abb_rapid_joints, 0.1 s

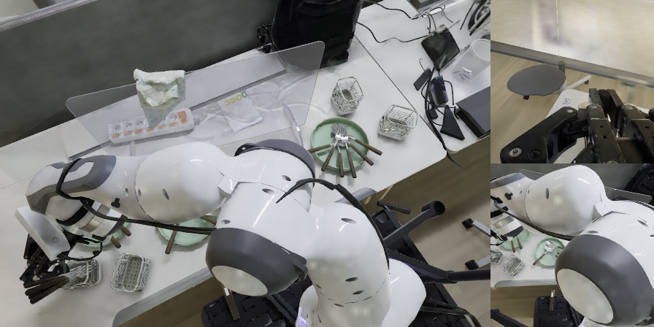R joints 14 33 33 -107 78 132 48, 392 608 271, -33 88 -34, 94 35 0, 15. Camera 138 173 1039, 34 -17 -92, -45 -89 0
MoveAbsJ [13.9,33.3,33.0,-106.9,78.5,131.8,47.8], vmax, fine, tool0;
g_MoveTo 14.6;

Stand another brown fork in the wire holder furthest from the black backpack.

MoveAbsJ [14.5,37.2,32.6,-104.9,78.9,132.4,45.2], vmax, fine, tool0;
g_MoveTo 0.0;
